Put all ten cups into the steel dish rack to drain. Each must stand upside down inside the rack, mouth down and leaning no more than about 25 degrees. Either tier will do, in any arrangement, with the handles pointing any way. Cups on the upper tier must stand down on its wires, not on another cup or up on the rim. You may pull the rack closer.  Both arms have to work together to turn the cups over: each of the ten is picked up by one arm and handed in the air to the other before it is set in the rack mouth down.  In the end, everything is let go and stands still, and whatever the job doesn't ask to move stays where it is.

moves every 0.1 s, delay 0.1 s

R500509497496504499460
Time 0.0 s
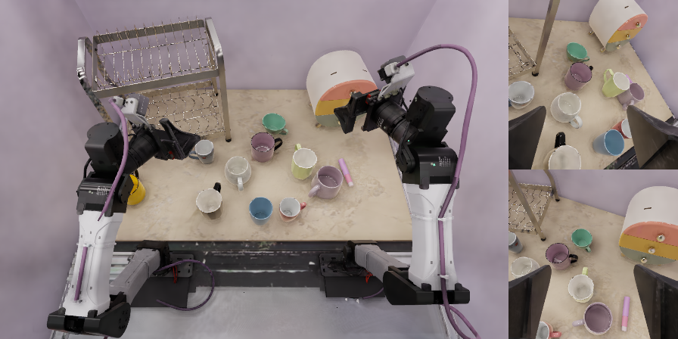C561 R561626371460521589591500541089 L457643359554520582579455459089

R499518495492508497460
R489532487486510495460
R482543480482512493485
R470554472478513492489
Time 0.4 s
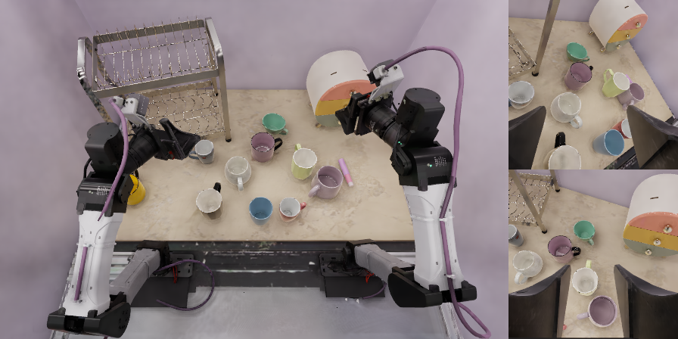C561 R554632368461531587591500541039 L457643359554520582579455459089

R465562468475514490500
R461563467474514490500
R460564470474515489500
R459564472474515489500
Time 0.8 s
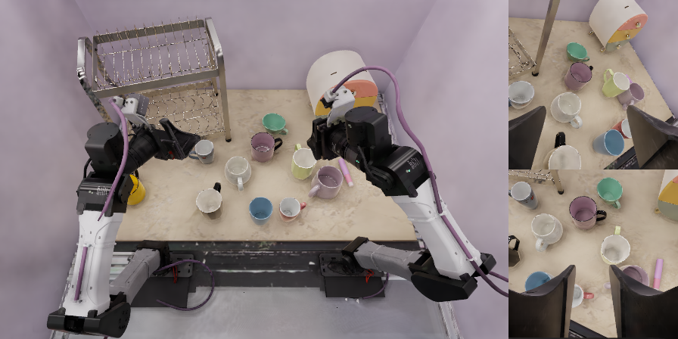C561 R535649354464554576591502542036 L457643359554520582579455459089

R455563472475513489500
R454559470476512491500
R453554468478511493500
R452554469479510493500
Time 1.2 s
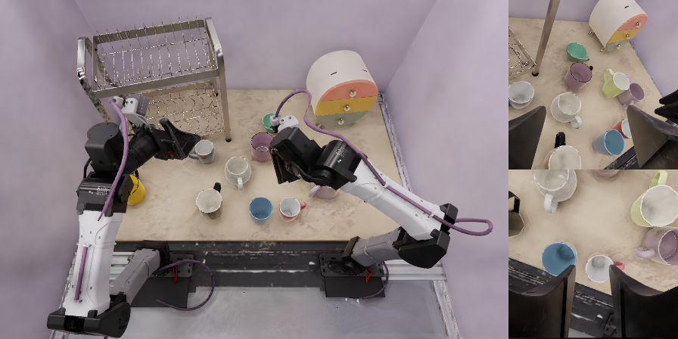C561 R517671344478578558593499537036 L457643359554520582579455459089

R450557470479509492500
R456558474481507492500
R461555476483506494500
R477541483488504495500
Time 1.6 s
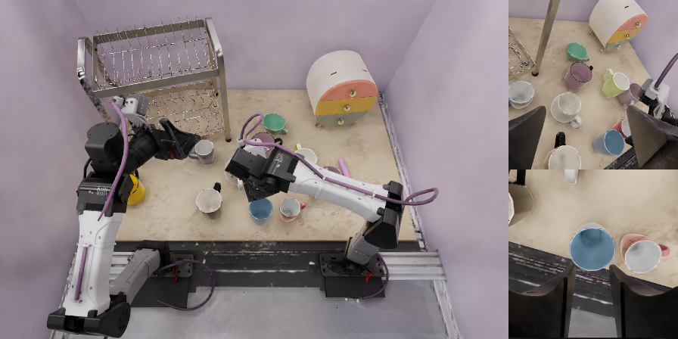C561 R502691336490590542594495533036 L457643359554520582579455459089

R488528489493503497500
R494513495497502499500
R498505497
R500504497
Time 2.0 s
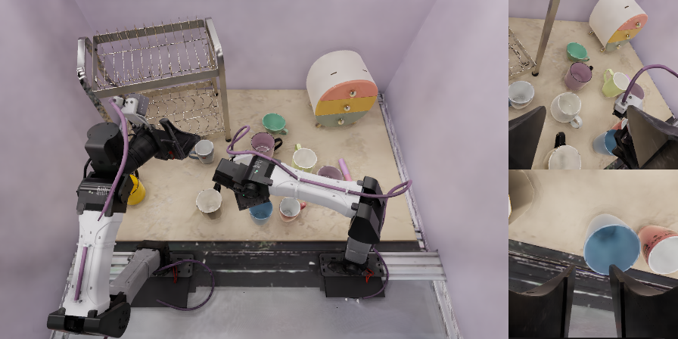C561 R499697334493593537595495531036 L457643359554520582579455459089

R501504497
R501504498
R502504498
R502504498
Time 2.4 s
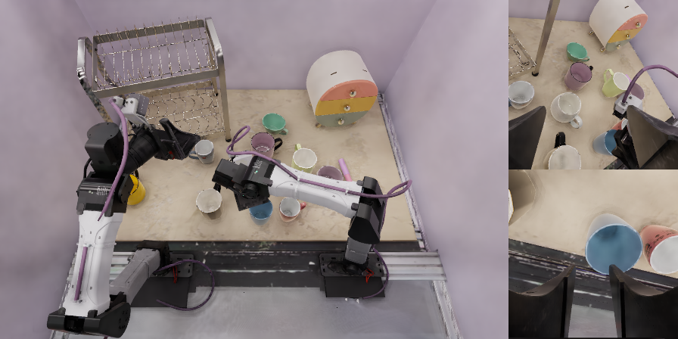C561 R499698334493593537595495531036 L457643359554520582579455459089

R502503499
R502502499
R502502500
R502501500
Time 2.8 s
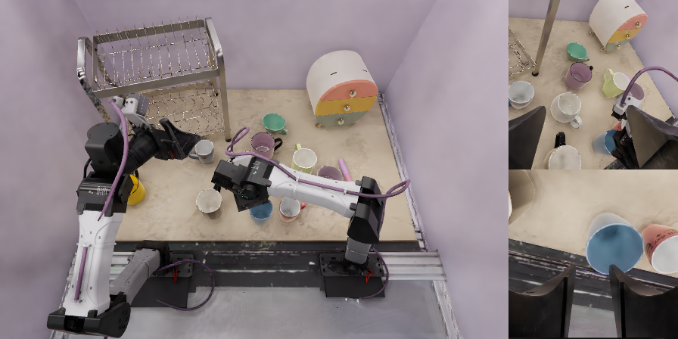C561 R499698333493593537595495531036 L457643359554520582579455459089

R502500500
hold
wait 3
R496505502501500502500
R491511503502500504500
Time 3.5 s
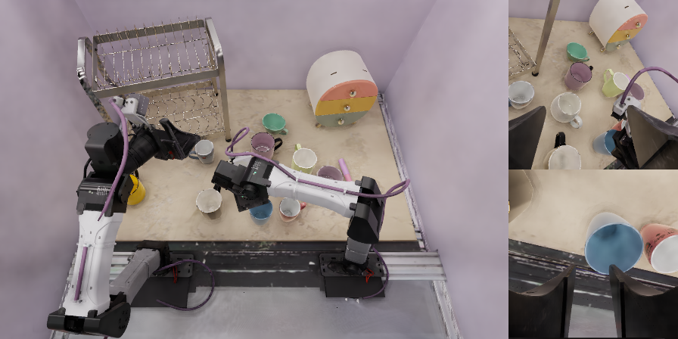C561 R499698333494593536595494531036 L457643359554520582579455459089

R489519504502500504500
R487522504502500505500
R486523505502500506500
R487525504502500505500
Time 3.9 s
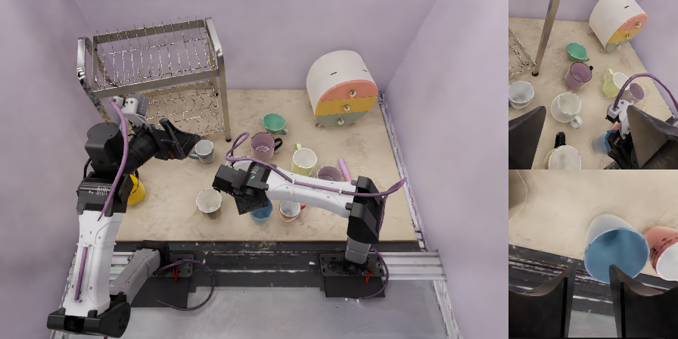C561 R499706333494593536595494531036 L457643359554520582579455459089

R488526504502500505500
R488526504502500505500
R490524503502500504500
R492521502501500503500
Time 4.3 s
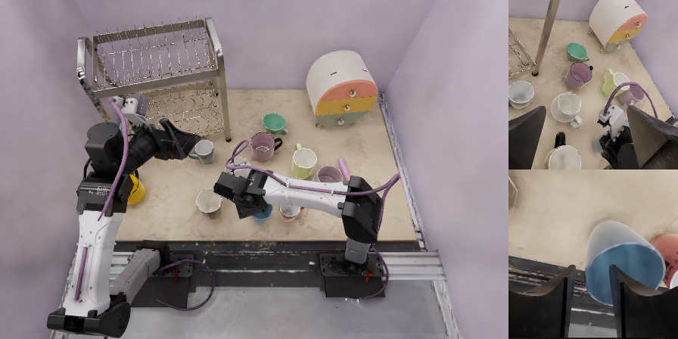C561 R499715333495593536595493531036 L457643359554520582579455459089

R494513502
R496506501501500502500
R496500501
R495498502
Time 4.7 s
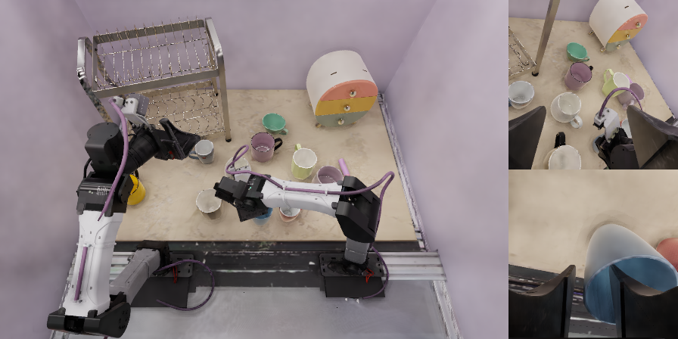C561 R499718333496593536595493531036 L457643359554520582579455459089

R495498502501500502464
R495498502501500502464
R495498502501500502477
R495498502501500502493
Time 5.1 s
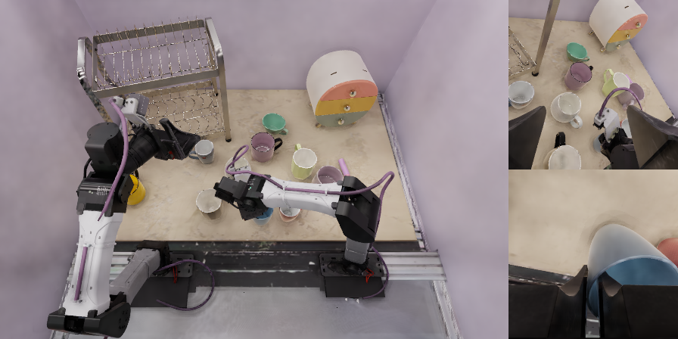C561 R499718333496593536595493531008 L457643359554520582579455459089

R495497502501500502493
R495495502501500502493
R498487501500500501493
R501479500500500499493
R503463499
R506451498
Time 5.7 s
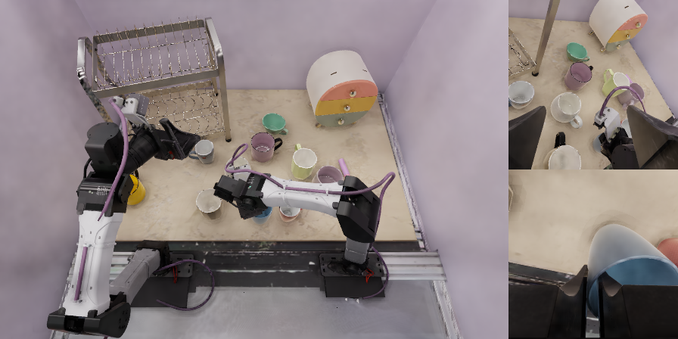C561 R498715333494593536595494531008 L457643359554520582579455459089

R501445501500500503493
R497444504501501509493
R493443517502503521493
R489438527503505533493
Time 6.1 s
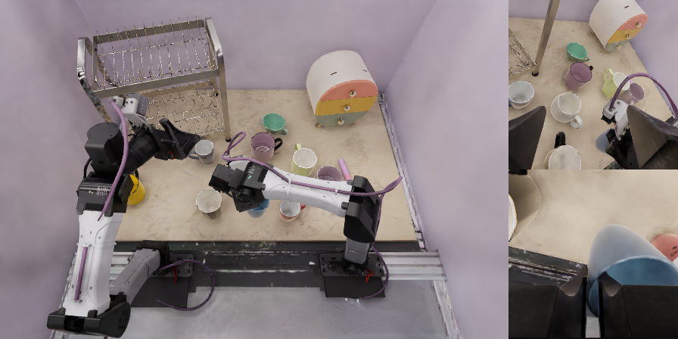C561 R494702334489592537595499531008 L457643359554520582579455459089

R489432540505508543493
R488430546507508549493 L499499501499499499500
R487434544508507551493 L499499501497496494500
R483436543508506552493 L499500501494492490500
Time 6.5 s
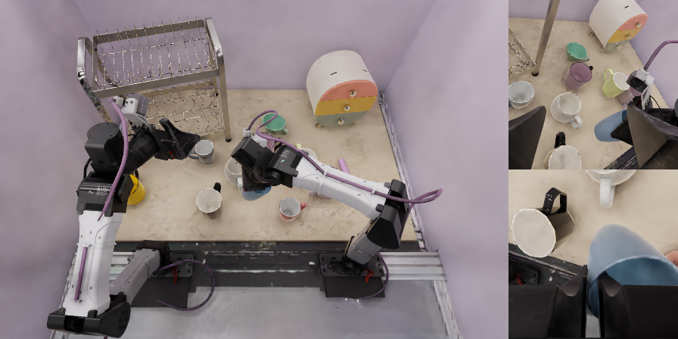C561 R495687346464583543593530521008 L457643359554520582579454460089

R481434540508505553493 L501502499489486481500
R480429538508505555493 L502503497485481474500
R481424534508504556493 L505504496481478466500
R483419530509503558493 L504500495480474461500
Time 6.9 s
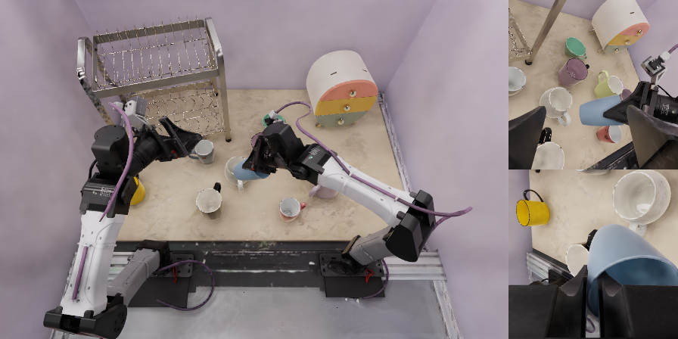C561 R494676360437557553571569511008 L459646359547524585573435478089

R485416525509502558493 L505501497479473459500
R487413520510501559493 L506504499479473459500
R490414515509500558493 L507504502481477463500
R493415511509500558493 L507504507483480468500
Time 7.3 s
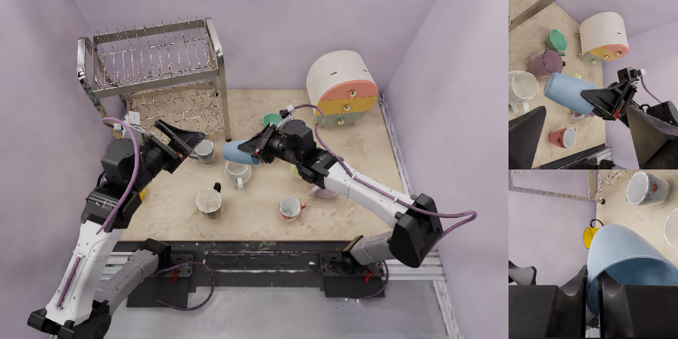C561 R491667367424529558539592506008 L463647355539525589551414501089

R495427509508500551493 L506504511488485477500
R496442508506499544493 L507505514492490485500
R497462505504499531493 L505506512495494492500
R497474502503499521493 L503503508498496496500
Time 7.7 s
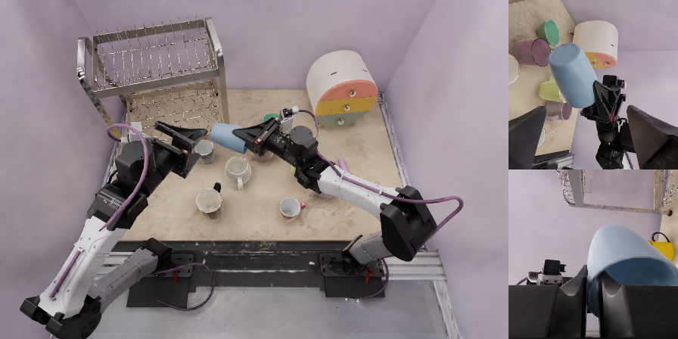C561 R487656372421495561497600504008 L465651358533531589531407520089

R501477499504499514493 L502497503501498497500
R503478498505500510493 L501494501502499497500
R504480497505500508493 L501494501502499497500
R503482496505500506493 L501494501502499498500
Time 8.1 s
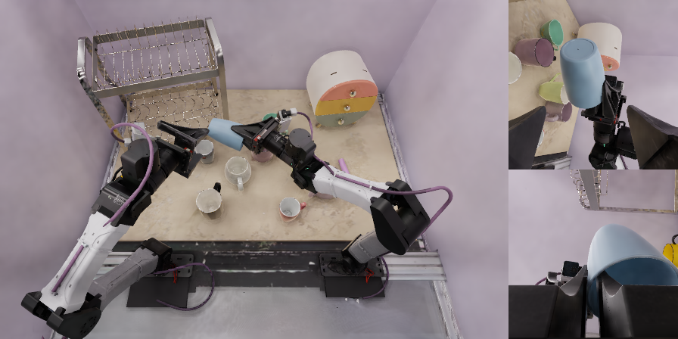C561 R486654373421490561490599503007 L466651359532532589530407522089

R503484496505500505493 L501494501503499498500
R503485496505500505493 L500494501503499498500
R503486496505499504493 L501494501502500498500
R502489497504500503493 L500495501
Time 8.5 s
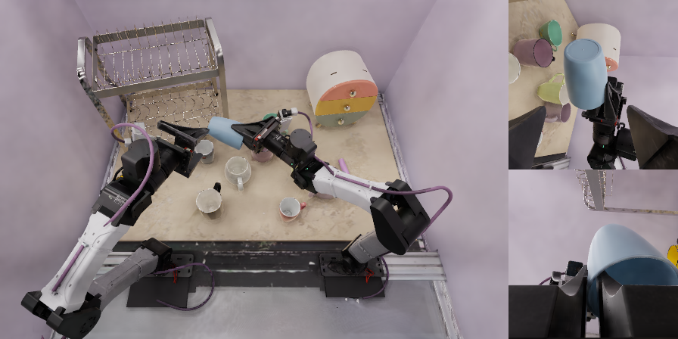C561 R487652373422486561487599505007 L466651359532531590529407522089

R502491498503499502493 L500497501
R501494498 L500496499
R501497498 L500497499
R501498499
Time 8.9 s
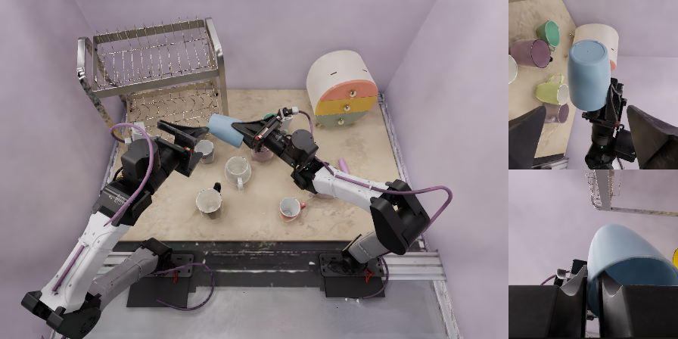C561 R487650373422483561485599507007 L466651359532530590529407521089

hold
hold
hold
hold
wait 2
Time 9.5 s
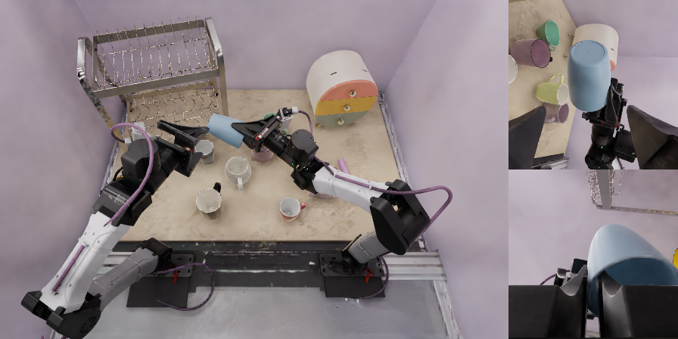C561 R487650372422483560485599507007 L466651359532530590529407521089

hold
hold
hold
R499502501
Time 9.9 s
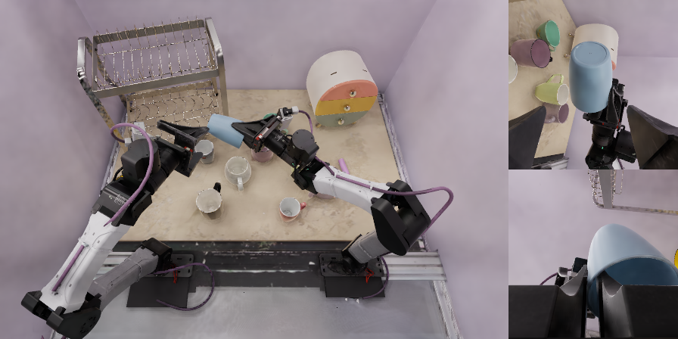C561 R487650372422483560484598508007 L466651359532530590529407521089

R499502501
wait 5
L505497507502500499500
L510493513505500497500
L518496527505501496500
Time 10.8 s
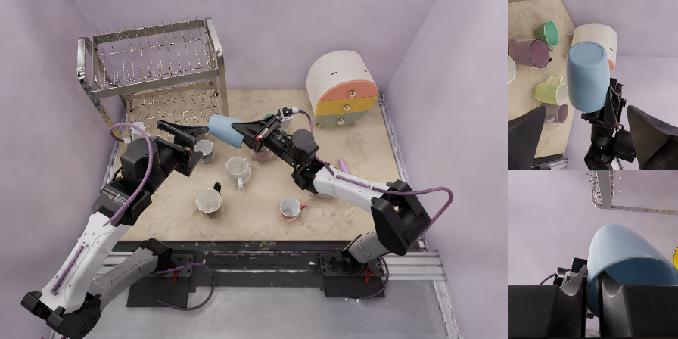C561 R487650372422483560485599507007 L466649360532529590528406520089

L527501539505502496500
L529511546502502498500
L527516546
L519517535500501500500
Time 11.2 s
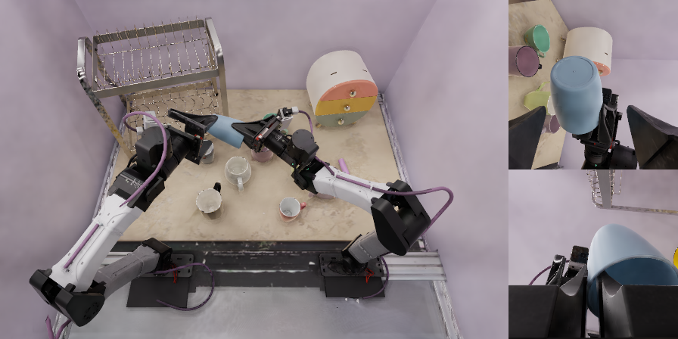C561 R487650372422483560485599507007 L474654373533530590528406521089

L512515525499501500500
L506506512
L503503507
L500499504
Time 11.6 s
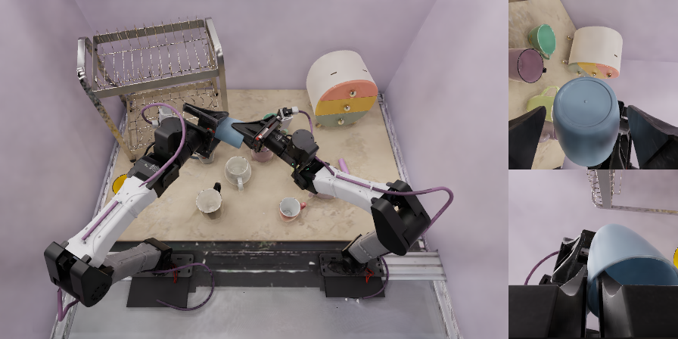C561 R487650372422483560485599507007 L477658378534532589529407522089

L499499503
L499500503
L499500503
L499501503
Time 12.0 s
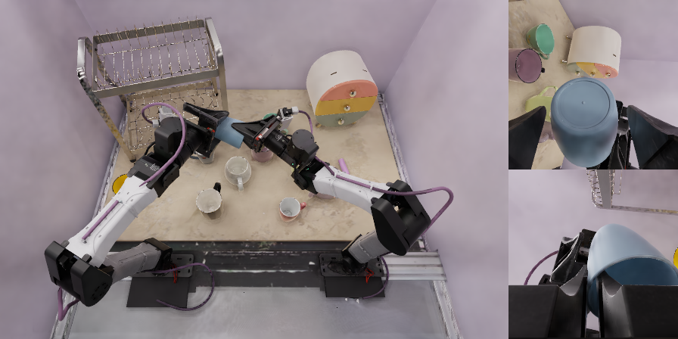C561 R487650372422483560485599507007 L477657378534531589528406521089

L500502502
L500504501
L500505500
L500505500
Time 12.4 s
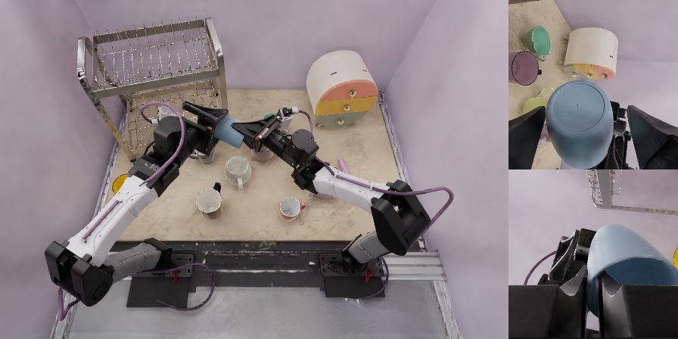C561 R487650372422483560485599507007 L477656379534529589527406520089

L500505500
L500505500
L500505500
L500504500
L500502500
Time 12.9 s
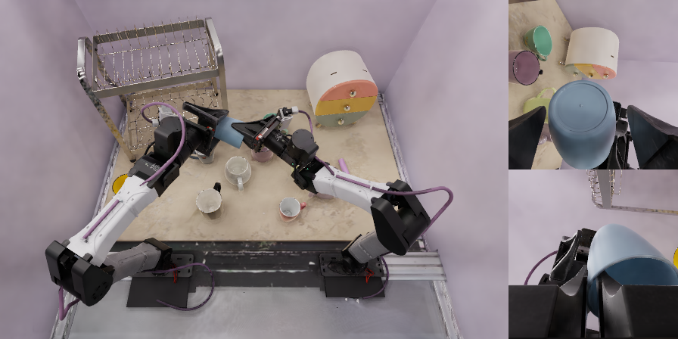C561 R487650372422483560485599507007 L477657379534530589528406521089

hold
hold
hold
L500500500500500501460
L500500500500500501460
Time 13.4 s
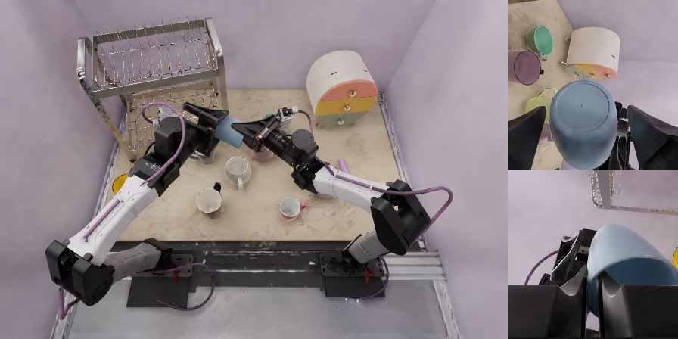C561 R487650372422483560485599507007 L477657379534530589528406521078

L500500500500500501460
L500499500500500500460
L500499499500500500460
L500499499501500500460
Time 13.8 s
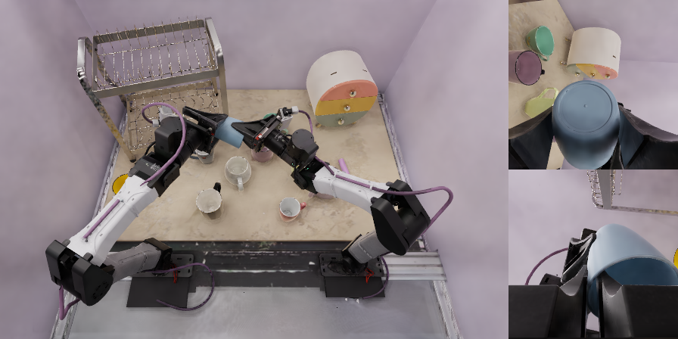C561 R487650372422483560485599508007 L477658379534531589528406521063

R500500499500500500529
R500500499500500500529
R507501495500500500526 L501498499
R514502491501499500500 L501497498
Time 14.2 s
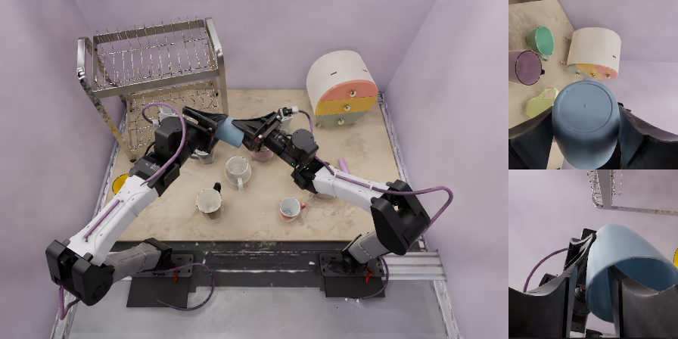C561 R487650372422483560485599508035 L477658379534531589528406521063

R530507482 L495495499501502503490
R544512475501498500500 L487492501501502506490
R547512475502497498500 L472480505504501515490
R540509478504496497500 L460464508507500522490
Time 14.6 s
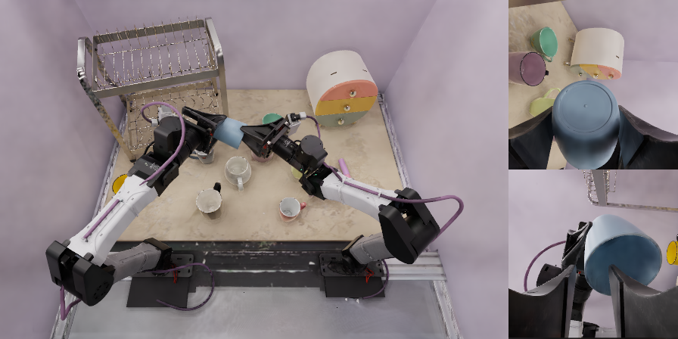C561 R497653368422485560486599508036 L474659380532534589533408523063

R523512484508491491500 L453439512513500530490
R511519488512488484500 L450429513515499537490
R502530495517483475500 L451425514516499542490
R497539498519480468500 L452426514517498545490
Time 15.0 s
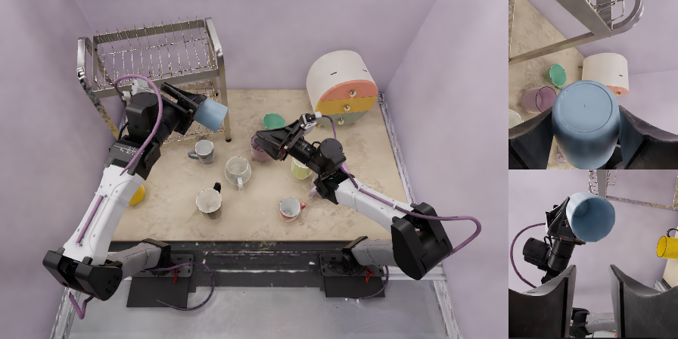C561 R504654366416485553494598518036 L459636386521526594557418510063

R493542503521478464500 L453426519518497546490
R493547503521477462500 L453425524519495546490
R493549502521477461500 L455426536522493543490
R495551502520477461500 L458429544524492540490
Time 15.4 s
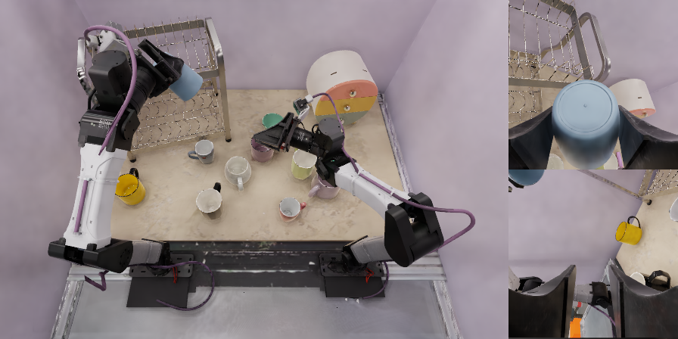C561 R501661370406503535519588543036 L446610394510510599585447497063

R496551502520477461500 L466447557523492534490
R498551501520477461500 L474456566523492529490
R498550500520477460500 L481473573520494526490
R498548499520477460500 L484483575518495524490
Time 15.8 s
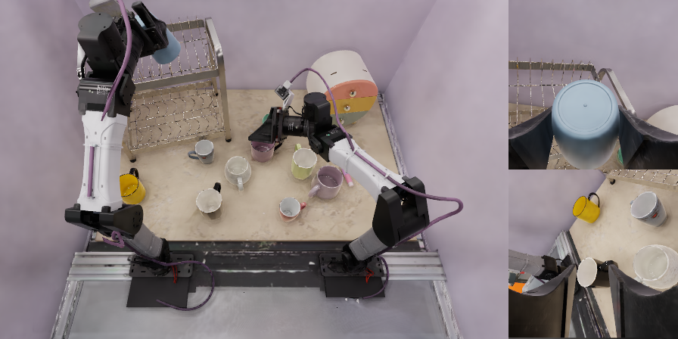C561 R498668376407528522535564568036 L437602416503496600597475497063

R497547498520477459500 L484495565513497520490
R500547500520478459500 L484503553509498517490
R502548503521479458500 L488499534507499514490
R504547505521479458500 L491492521508500512490
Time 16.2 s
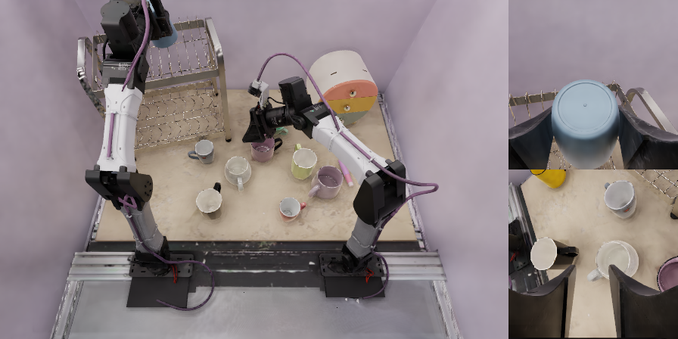C561 R492674380416553514535531589036 L433612438500496600600493499063

R505546506522480458500 L495481507509501508490
R505544508522480458500 L497476499509501505490
R504544509522481459500 L497475495508501503490
R502542512523482461500 L497476495508501501490
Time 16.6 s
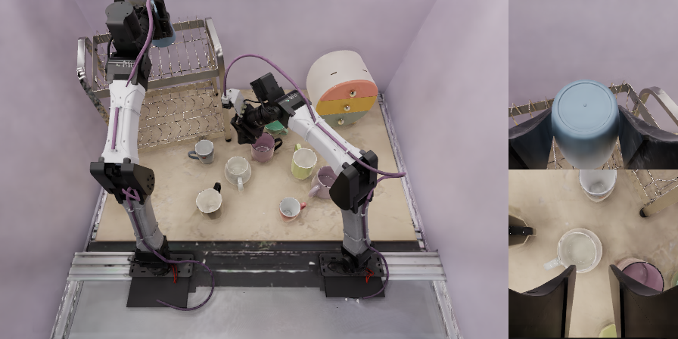C561 R487683385435574517520495598036 L432613441502495600600499498063

R501546510520485465500 L498477495507501501490
R499548509517487469500 L497478495507500500490
R503545504510491476500 L498480495506500500490
R506540499504494483500 L499487497504500500490
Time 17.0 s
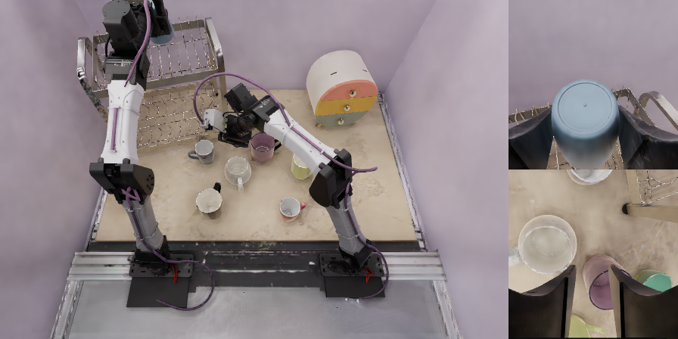C561 R483696388454585524500473596036 L431609440502490599600500498063

R509526497501498489500 L500495499
R509517496499499493500
R507510497499500496500
R506508496498500497500 L500503501
